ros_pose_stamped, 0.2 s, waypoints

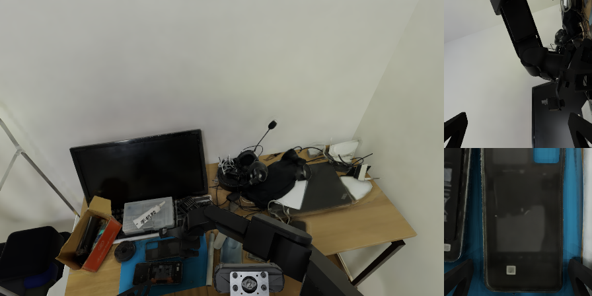R 384 177 13, -5 36 -93, 99 15 0, 87. L 209 257 143, 67 -69 27, 38 2 -92, 94. Camera -24 31 946, 69 0 -72, -1 -100 -1
right_pose: {position: {x: 0.3840, y: 0.1769, z: 0.0133}, orientation: {x: -0.642, y: -0.744, z: -0.122, w: 0.140}}
right_gripper: {position: 0.0871}
left_pose: {position: {x: 0.2095, y: 0.2575, z: 0.1434}, orientation: {x: -0.143, y: 0.589, z: -0.686, w: 0.402}}
left_gripper: {position: 0.0941}

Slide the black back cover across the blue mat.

right_pose: {position: {x: 0.3870, y: 0.1743, z: 0.0097}, orientation: {x: -0.644, y: -0.745, z: -0.114, w: 0.130}}
right_gripper: {position: 0.0878}
left_pose: {position: {x: 0.2095, y: 0.2574, z: 0.1435}, orientation: {x: -0.147, y: 0.586, z: -0.688, w: 0.402}}
left_gripper: {position: 0.0940}
